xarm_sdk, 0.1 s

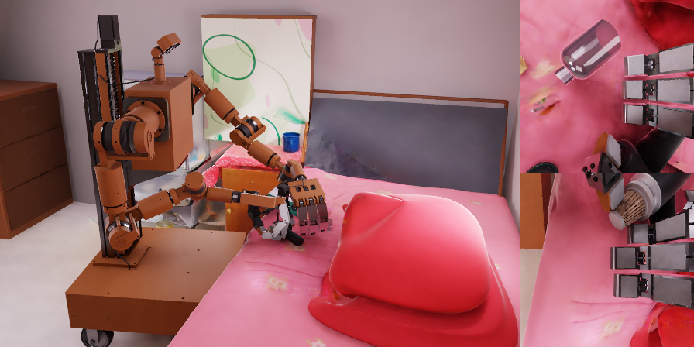R 420 -173 34, -19 -19 -96, -63 77 -3, 18, tips -139 -54 129, -137 -96 123, -91 -103 116, -71 -129 105. L 528 -89 28, -9 24 -97, 86 -47 -19, 35, tips -131 64 126, -131 103 125, -107 130 125, -83 154 113. Camera 570 -1773 860, -10 93 -34, 99 11 0
right.set_servo_cartesian([419.6, -173.2, 33.8, -178.1, -15.3, -141.2])
right.set_gripper_position(135)
right.move_thumb(-138.5, -53.5, 129.0)
right.move_index(-136.9, -96.0, 122.9)
right.move_middle(-90.6, -103.0, 116.4)
right.move_ring(-70.7, -129.2, 104.7)
left.set_servo_cartesian([527.9, -89.4, 28.4, -168.8, -9.5, 59.8])
left.set_gripper_position(249)
left.move_thumb(-131.3, 63.7, 125.7)
left.move_index(-130.6, 103.1, 125.4)
left.move_middle(-107.3, 130.2, 124.7)
left.move_ring(-82.6, 153.8, 113.3)

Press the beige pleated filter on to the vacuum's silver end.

right.set_servo_cartesian([422.7, -171.2, 33.7, -178.4, -15.1, -140.8])
right.set_gripper_position(124)
right.move_thumb(-138.0, -53.2, 129.5)
right.move_index(-136.9, -96.1, 123.1)
right.move_ring(-71.5, -130.0, 105.0)
left.set_servo_cartesian([528.0, -89.4, 28.6, -168.9, -9.5, 59.9])
left.set_gripper_position(245)
left.move_thumb(-130.6, 63.7, 125.9)
left.move_middle(-107.1, 130.1, 124.7)
left.move_ring(-82.8, 154.1, 113.3)
